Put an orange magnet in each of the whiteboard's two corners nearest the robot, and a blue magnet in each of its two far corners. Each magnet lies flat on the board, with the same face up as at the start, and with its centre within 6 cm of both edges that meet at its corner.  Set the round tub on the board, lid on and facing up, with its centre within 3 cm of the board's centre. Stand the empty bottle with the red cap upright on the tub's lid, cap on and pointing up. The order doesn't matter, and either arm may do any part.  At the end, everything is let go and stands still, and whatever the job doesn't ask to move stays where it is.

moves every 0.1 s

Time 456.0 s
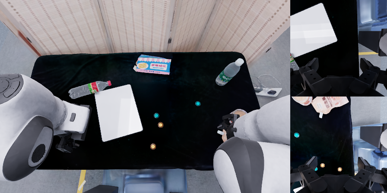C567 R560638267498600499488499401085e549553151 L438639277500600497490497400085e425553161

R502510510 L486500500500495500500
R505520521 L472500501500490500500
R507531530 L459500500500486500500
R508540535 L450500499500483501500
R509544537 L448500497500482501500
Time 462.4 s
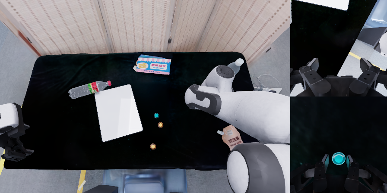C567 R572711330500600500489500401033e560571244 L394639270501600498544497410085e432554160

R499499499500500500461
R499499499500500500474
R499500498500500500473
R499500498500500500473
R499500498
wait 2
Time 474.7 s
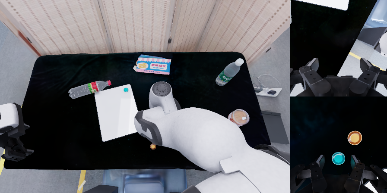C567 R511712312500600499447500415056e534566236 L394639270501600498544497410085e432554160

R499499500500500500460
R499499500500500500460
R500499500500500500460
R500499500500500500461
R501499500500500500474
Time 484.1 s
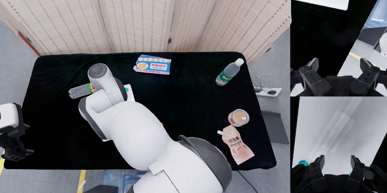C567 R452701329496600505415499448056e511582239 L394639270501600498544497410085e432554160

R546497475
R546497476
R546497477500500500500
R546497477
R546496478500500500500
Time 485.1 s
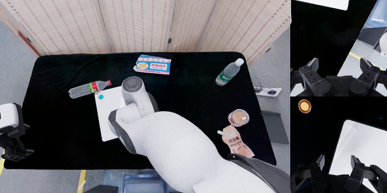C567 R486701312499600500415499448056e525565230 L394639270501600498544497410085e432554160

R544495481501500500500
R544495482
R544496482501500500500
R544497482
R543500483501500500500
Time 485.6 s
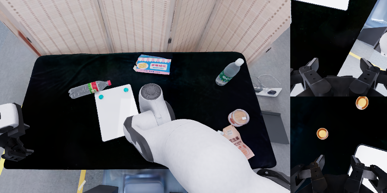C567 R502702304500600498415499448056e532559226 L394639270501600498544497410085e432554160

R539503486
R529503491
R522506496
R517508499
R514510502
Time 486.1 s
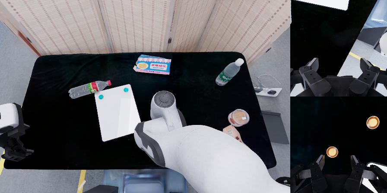C567 R513705298500600498415499448056e535557224 L394639270501600498544497410085e432554160

R512510503
R509508506
R506508508
R504510510
R503511511
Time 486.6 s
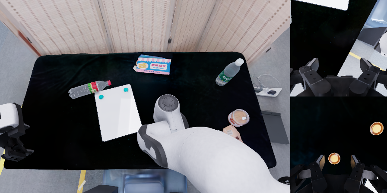C567 R515707296500600498415499448056e536557225 L394639270501600498544497410085e432554160

R503514512
R502516512
R502515512
R501513513
R500511513
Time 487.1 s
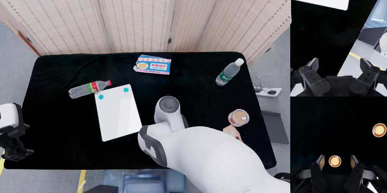C567 R516709295500600498415499448056e535558226 L394639270501600498544497410085e432554160

R500509513
R499508514
R499508514
R499507512
R499506511
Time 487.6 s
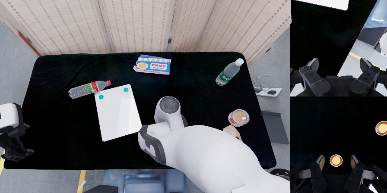C567 R516711297500600500415499448056e535559227 L394639270501600498544497410085e432554160

R499504508
R499501505
R499499502
R500498500
R500498498
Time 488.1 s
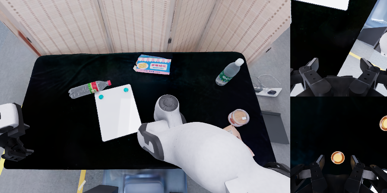C567 R516712299500600500415500448056e534561229 L394639270501600498544497410085e432554160

R501498498
R501498498
R501498498
R501498498
R501498498
R501498498
R501498498
R500498498
R500498498
R500498498
R500498498
R500498498
R500498498
R500498498500500500460
R500498498500500500460
R500498498500500500460
R500498498500500500461
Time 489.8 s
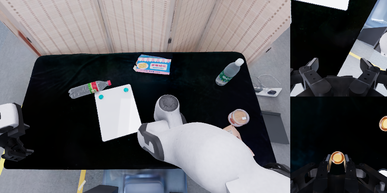C567 R516711299500600500415500448027e534560229 L394639270501600498544497410085e432554160

R500499498500500500474
R500500499500500500473
R500500500500500500473
hold
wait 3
R496487501
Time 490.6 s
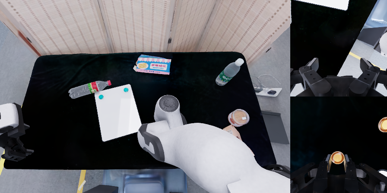C567 R516711298500600500415500448027e534560228 L394639270501600498544497410085e432554160

R491474501
R479468500
R468467500
R460475500
R456485501
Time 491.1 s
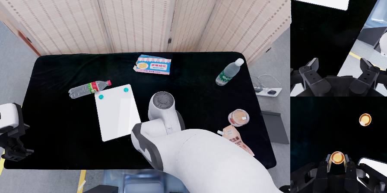C567 R506701297497600500415497447027e535556221 L394639270501600498544497410085e432554160

R455495504500500497490
R455501506500500496490
R455507508500501497490
R458513509500501497490
R468517510500501497490
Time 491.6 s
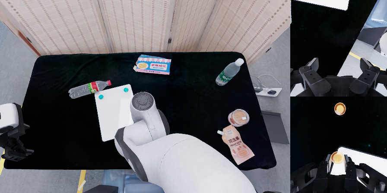C567 R490698295497600499415497447027e531556219 L394639270501600498544497410085e432554160

R475523511500501496490
R480526511500501496490
R482526512500501496490
R483525512501501497490
R486522512501501497490
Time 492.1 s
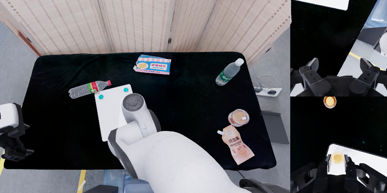C567 R484702295498600498415497447027e527559222 L394639270501600498544497410085e432554160

R489521511502501497490
R491521511502500497490
R492521511502500498490
R492522512502500498490
R493523512502501498490
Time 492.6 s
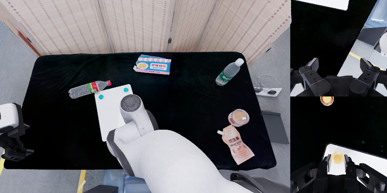C567 R483705295499600498415497447027e525561224 L394639270501600498544497410085e432554160

R493521512502501498490
R493518512502501498490
R493516511503501498490
R493514511503501499490
R494513510503501499490
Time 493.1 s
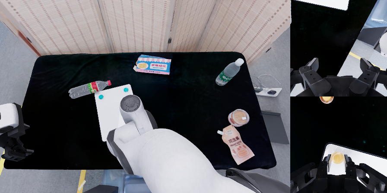C567 R482706295499600498415498447027e524562225 L394639270501600498544497410085e432554160

R494513510
R495512508
R497510507
R498506504
R500501503
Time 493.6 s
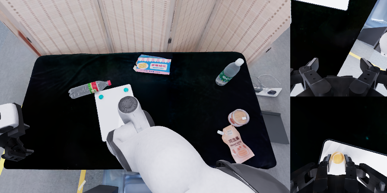C567 R481710297500600500415500448027e522565228 L394639270501600498544497410085e432554160

R501498501
R501498500
R502498499
R502498499
R502498499
R502498499
R502498499
R502498499
R502498499
R502498499
R502498499
R502498499
R502498499
R502498499
R501498498
R501498498
R501498498
R501499498499500500529
R501499498499500500529
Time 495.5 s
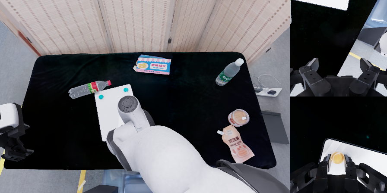C567 R481710298500600500415500448031e522565228 L394639270501600498544497410085e432554160

R501499498499500500529
R500499498499500500521
R500499498500500500508
hold
hold
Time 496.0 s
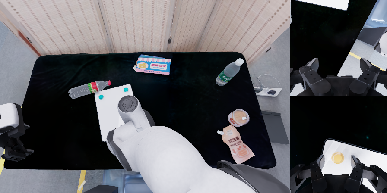C567 R481710298500600500415500448056e522564227 L394639270501600498544497410085e432554160

hold
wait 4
R503488495
R507475491
R515471480
R524471471
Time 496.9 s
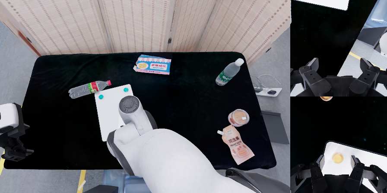C567 R483705295499600500415499448056e525561224 L394639270501600498544497410085e432554160

R531479463
R535486459
R535493459
R534497461
R532502464
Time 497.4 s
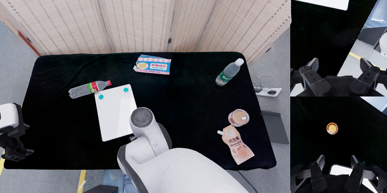C567 R495701281500600498414499448056e532553214 L394639270501600498544497410085e432554160

R530505468
R523505477
R518508485
R514510491
R512511495
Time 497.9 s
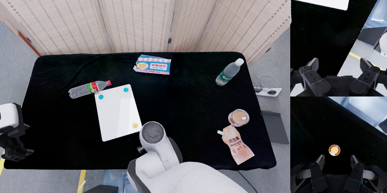C567 R502705271500600499414500449056e535551211 L394639270501600498544497410085e432554160

R510511497
R508510500
R505510503
R503512505
R501513507
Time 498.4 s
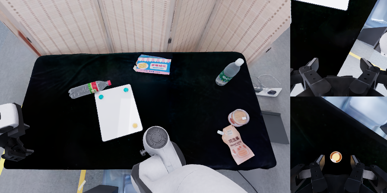C567 R505706268500600500415500448056e536551211 L394639270501600498544497410085e432554160

R501516507
R500518507
R500518507
R499516507
R498513507
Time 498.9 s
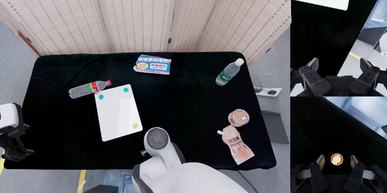C567 R506709268500600500415500448056e534552213 L394639270501600498544497410085e432554160

R498511507
R497509508
R498508507
R498507507
R498504506
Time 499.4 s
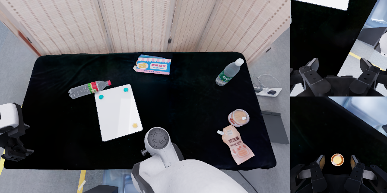C567 R506711269500600500415500448056e533554215 L394639270501600498544497410085e432554160

R498502504
R498500502
hold
R500498499
R500498498
R501498498
R501498498
R501498498
R501498498
R501498498
R501498498
R501498498
R501498498
R501498498
R501498498
R501498498
R500498499
R500498499
R500497500
R500497500
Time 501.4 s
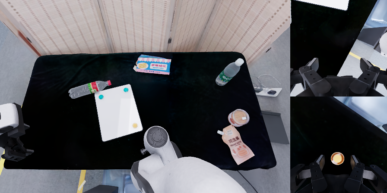C567 R505712270500600500415500448056e532554216 L394639270501600498544497410085e432554160

R500498500
hold
R500500499499500499460
R500500499499500499460
R500500500499500499460
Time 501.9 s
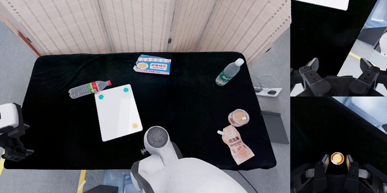C567 R505711270500600500415500448033e533554216 L394639270501600498544497410085e432554160

R500500500500500499461
R500501501500500500474
R500501501500500500473
R500501501500500500473
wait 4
R495488502
R491475503
R480469507500499500490
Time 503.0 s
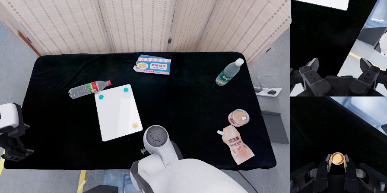C567 R504709270500600499415499448027e533553214 L394639270501600498544497410085e432554160

R470466511501498500490
R461472514501497500490
R458481515501496499490
R456491516500496499490
R455498516500496499490
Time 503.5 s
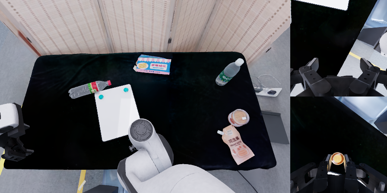C567 R490699273499600500417499444027e534551209 L394639270501600498544497410085e432554160

R454504518500497498490
R453509519500497498490
R452513520500497498490
R451514521500496498490
R451514521500496498490
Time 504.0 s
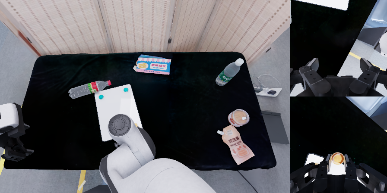C567 R474697277498600500420499440027e528554212 L394639270501600498544497410085e432554160

R451513521499496498490
R451513521500497498490
R451514522500497498490
R451517521500497498490
R455519520500497498490
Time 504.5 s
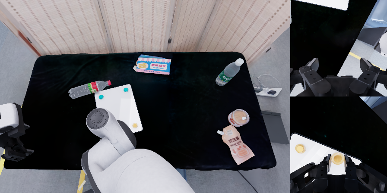C567 R457697282499600500423499436027e520559217 L394639270501600498544497410085e432554160

R464520517
R471523515
R477524513
R480524511
R482522510
